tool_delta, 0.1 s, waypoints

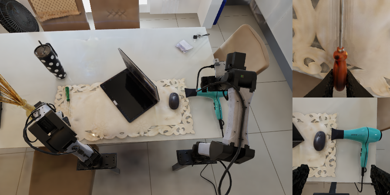R 313 682 415, -2 89 45, 100 0 6, 94. L -448 963 270, 4 99 -11, 86 2 51, 19. Camera 996, 1 89 45, 100 -1 0

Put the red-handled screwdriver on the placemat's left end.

R500500500 L506507514497502497497
